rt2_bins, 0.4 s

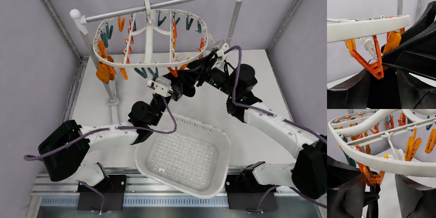R 341 -39 348, 53 82 19, 85 -51 -15, 43. L 325 -13 325, 79 -47 38, -51 -86 -1, 40. Camera -113 10 856, 49 4 -87, 0 -100 -4

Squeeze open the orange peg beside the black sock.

0 128 128 128 128 128 128 132 128 128 128 127 127 129 110
